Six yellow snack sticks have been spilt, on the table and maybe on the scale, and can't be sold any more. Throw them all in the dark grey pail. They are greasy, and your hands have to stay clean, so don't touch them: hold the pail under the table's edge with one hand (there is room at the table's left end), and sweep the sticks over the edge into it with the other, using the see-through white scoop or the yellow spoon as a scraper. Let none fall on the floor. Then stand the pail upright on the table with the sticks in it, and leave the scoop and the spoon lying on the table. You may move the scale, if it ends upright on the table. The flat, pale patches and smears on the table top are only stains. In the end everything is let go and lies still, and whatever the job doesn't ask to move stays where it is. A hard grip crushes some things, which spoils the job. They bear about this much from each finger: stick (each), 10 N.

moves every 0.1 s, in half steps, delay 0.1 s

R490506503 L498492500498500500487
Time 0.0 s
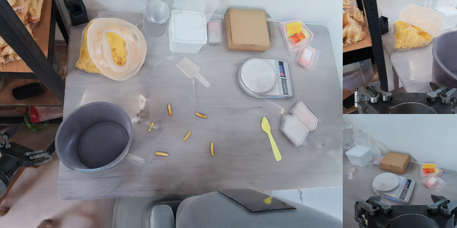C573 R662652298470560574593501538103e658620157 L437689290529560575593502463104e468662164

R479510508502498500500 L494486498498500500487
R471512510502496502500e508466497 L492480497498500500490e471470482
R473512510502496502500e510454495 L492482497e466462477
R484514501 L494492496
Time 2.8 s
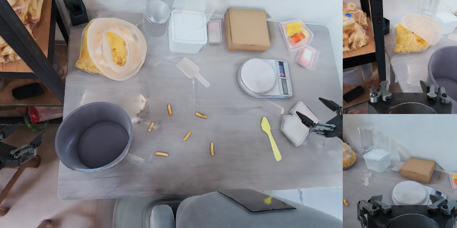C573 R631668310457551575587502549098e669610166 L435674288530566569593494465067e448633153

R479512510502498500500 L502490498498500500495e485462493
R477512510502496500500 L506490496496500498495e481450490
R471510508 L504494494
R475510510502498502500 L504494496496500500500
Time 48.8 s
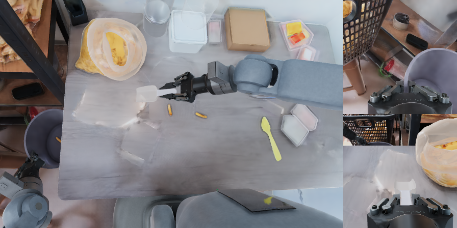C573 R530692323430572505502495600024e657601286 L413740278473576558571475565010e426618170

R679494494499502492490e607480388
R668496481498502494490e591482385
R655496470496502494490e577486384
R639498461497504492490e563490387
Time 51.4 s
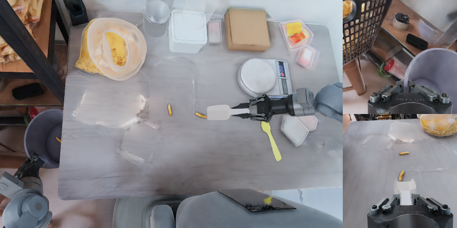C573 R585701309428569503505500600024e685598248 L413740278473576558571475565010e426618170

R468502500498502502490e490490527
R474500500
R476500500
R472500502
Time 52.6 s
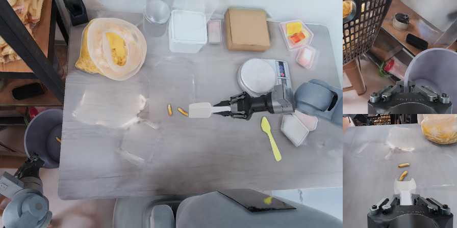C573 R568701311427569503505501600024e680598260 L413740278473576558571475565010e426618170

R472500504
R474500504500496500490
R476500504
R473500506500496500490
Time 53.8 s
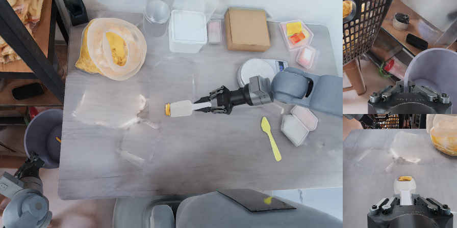C573 R551701313428569495494501600024e669598277 L413740278473576558571475565010e426618170

R470502502500494500490
R474502504
R476502502500496500490e476494524
R474502500e474492526
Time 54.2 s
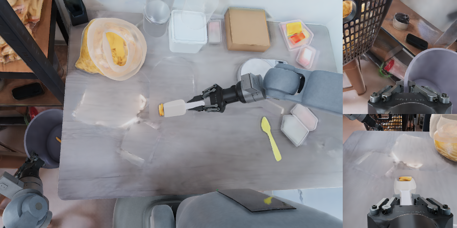C573 R545701313428569493490500600024e665599281 L413740278473576558571475565010e426618170

R472500502500496500490
R472502500
R472502502500496500490
R474502498
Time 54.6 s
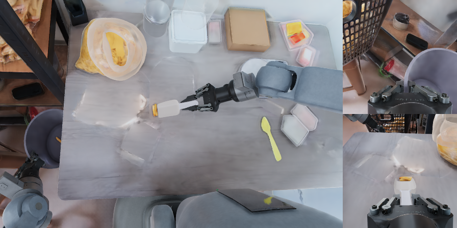C573 R539701313428569491487500599024e660598286 L413740278473576558571475565010e426618170

R474502498
R472502496500498500490
R470502496
R470502498500498500490
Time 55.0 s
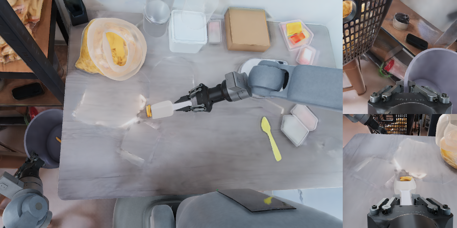C573 R534701312428569489485500599024e656599289 L413740278473576558571475565010e426618170

R470502496
R474500496498498500490
R476500496e477494516
R474502498e475494518
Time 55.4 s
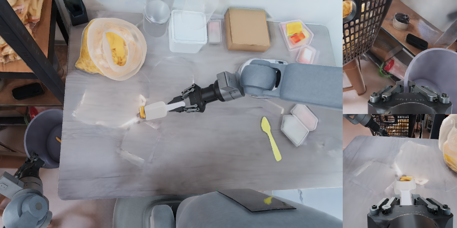C573 R528701311428569488484501599024e652599292 L413740278473576558571475565010e426618170

R472502496502498500490
R472502496
R472502496
R474500496
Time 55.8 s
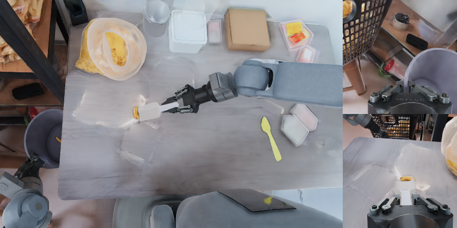C573 R523701310428569488483500599024e648599295 L413740278473576558571475565010e426618170

R474500494498498500490
R472502494
R470502494
R470502494
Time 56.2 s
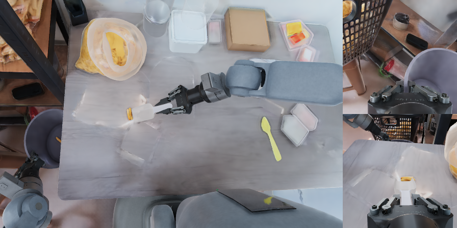C573 R517701309429569486482501598024e643600297 L413740278473576558571475565010e426618170

R470502494e473496514
R474502494e473492514
R476500496
R474500496
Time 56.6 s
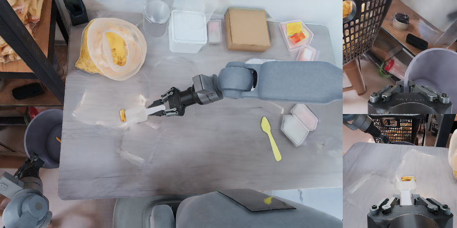C573 R511701307429569486482501598024e638600300 L413740278473576558571475565010e426618170

R470500494
R471502492
R471502492
R474500494
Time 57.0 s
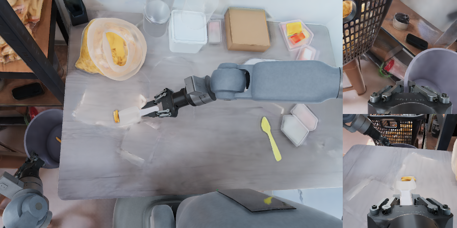C573 R506701306429569486482501598024e634600301 L413740278473576558571475565010e426618170

R474500494
R472502494e471496510
R471502492e469496512
R472500494
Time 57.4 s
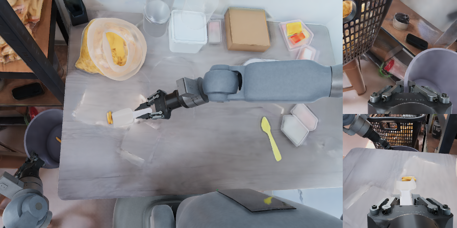C573 R501701304428568486482501598024e630601303 L413740278473576558571475565010e426618170

R472500496
R474500496
R474502494
R472502494
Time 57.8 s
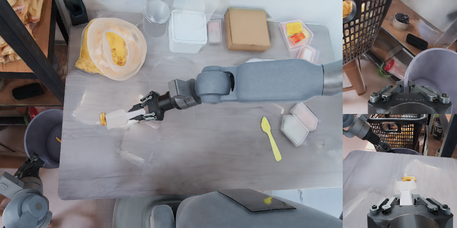C573 R496701303429569486482501598024e625601304 L413740278473576558571475565010e426618170

R471500492
R471502492
R470502494
R474502494
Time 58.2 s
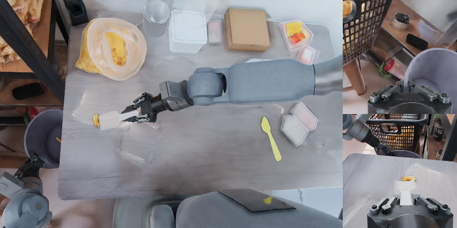C573 R490701302429569486482501598024e621602305 L413740278473576558571475565010e426618170

R474500494500502500490
R473500492
R469500490500502500490
R471502492
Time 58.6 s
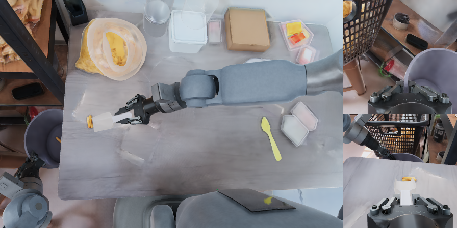C573 R485701300429569487483500598024e617604306 L413740278473576558571475565010e426618170

R471502492
R474502494500502500490
R472500494
R471500492498504500490
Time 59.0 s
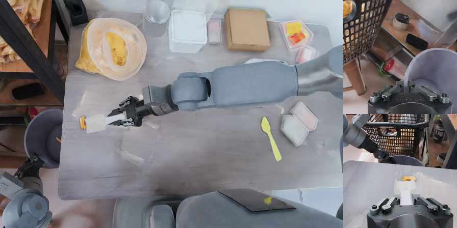C573 R479701299428569488483500599024e612605307 L413740278473576558571475565010e426618170

R471500492
R471502492500504500490
R470502494
R473500490
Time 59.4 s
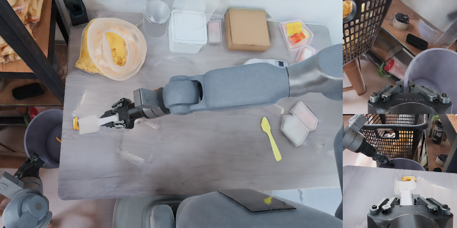C573 R474701297428569490486500599024e608607307 L413740278473576558571475565010e426618170

R474500494500504500490
R472500494e484522499
R471502490498504500490e480522496
R468502494
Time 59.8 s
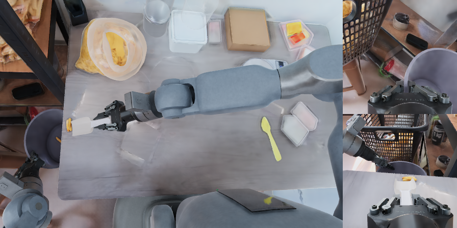C573 R468701296428569491488500599024e604610307 L413740278473576558571475565010e426618170

R478500494500504500490
R478500496500506500490
R475502490
R471500488498504502490
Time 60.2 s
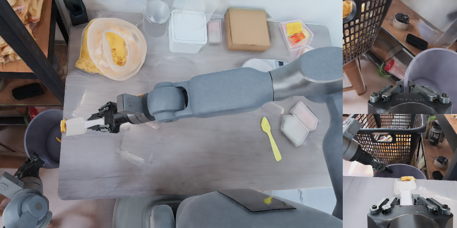C573 R464701295428569493491500600024e600612306 L413740278473576558571475565010e426618170

R474500496500506500490
R482502497
R486488495
R490478499498504500490
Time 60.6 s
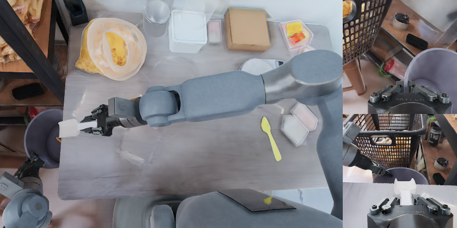C573 R459701293428569495493500600024e597614306 L413740278473576558571475565010e426618170

R488470497
R490478495
R498478498
R504474498
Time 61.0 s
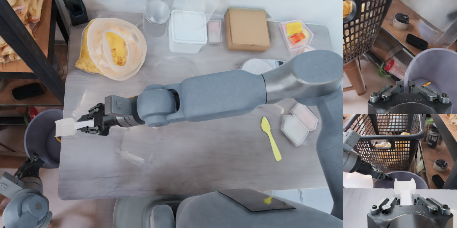C573 R458696293428569495494501600024e597614306 L413740278473576558571475565010e426618170

R504468500e502460506
R502476500e498460506
R502488500
hold
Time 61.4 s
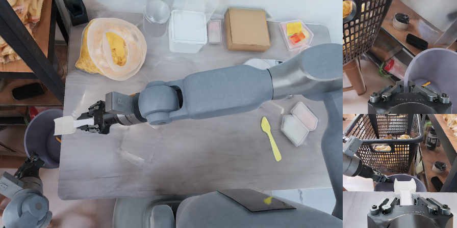C573 R458691293428569496495501600024e598609307 L413740278473576558571475565010e426618170

hold
hold
hold
R509504509500500502490e512502501
R536512529502502504490e540502501
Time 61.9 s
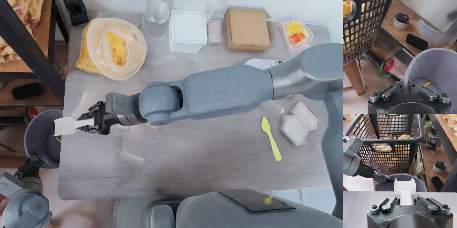C573 R459691293427569495494501600024e599608307 L413740278473576558571475565010e426618170

R576524550504504506490e578502498
R614532557501506510490e613502493
R644538551501504512490e638502481
R666538533501502512490e651500464
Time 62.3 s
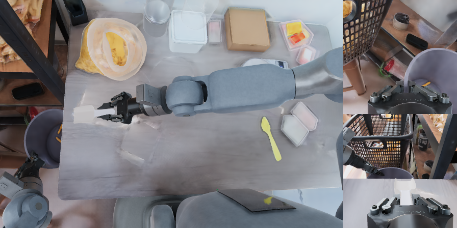C573 R476695304423563499497498600024e616608305 L413740278473576558571475565010e426618170

R676534508497502512490e657498448
R674524479495500514490e652496432
R662514456495498516490e639494421
R639504439495498516490e619492417
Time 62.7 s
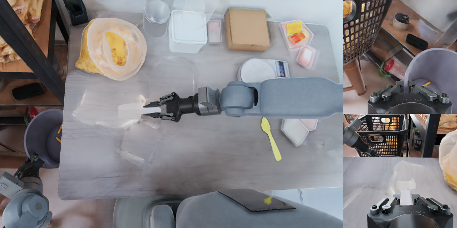C573 R512700306416555500498497600024e647607294 L413740278473576558571475565010e426618170

R613498435495498512490e596492421
R579492442495498510490e569494435
R545492461497498508490e539496461
R516498481e513500485
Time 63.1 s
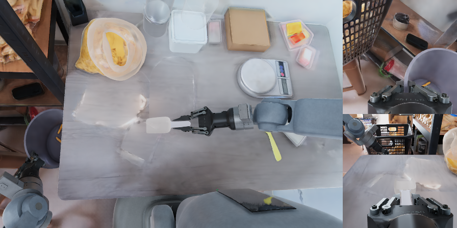C573 R533699296412548498497499600024e665605280 L413740278473576558571475565010e426618170

R502502494
R498500498
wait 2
R500510498500500502490
R502516498500500506490
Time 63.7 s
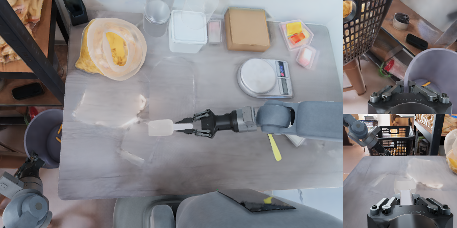C573 R534699294411546497496500600024e667605278 L413740278473576558571475565010e426618170

R504520500
R504522500498500504490e476492526
R502518500500500506490e471486532
R506518504
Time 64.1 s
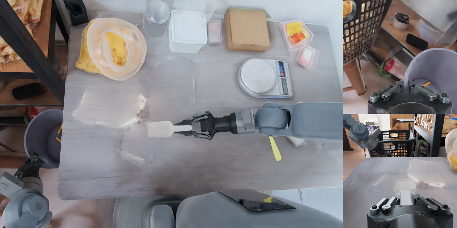C573 R534702294409542496496501600024e664607281 L413740278473576558571475565010e426618170

R504510504
R500506502500500502490
R502510500e482494519
R502514500e478492520
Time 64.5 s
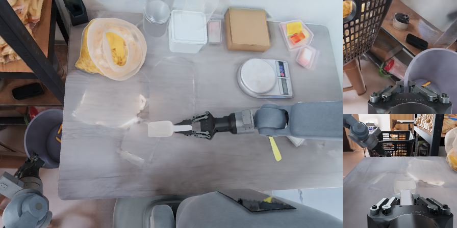C573 R534704294409541497496500600024e662606283 L413740278473576558571475565010e426618170

R502512502500500502490
R502510504
R504514502
R502510500500500502490
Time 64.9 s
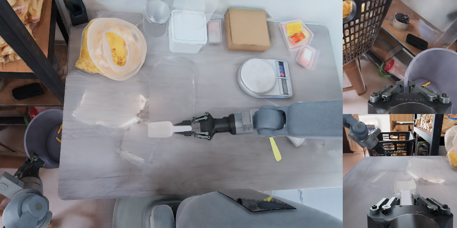C573 R535706294408540497497500600024e660607285 L413740278473576558571475565010e426618170

R502510500
R500510500e487500511
R500510500e485500513
R502510502
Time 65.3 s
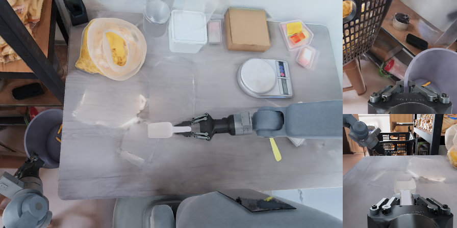C573 R535708294408538496496501600024e658608286 L413740278473576558571475565010e426618170

R502508504
R500506502
R500504500
R502504500
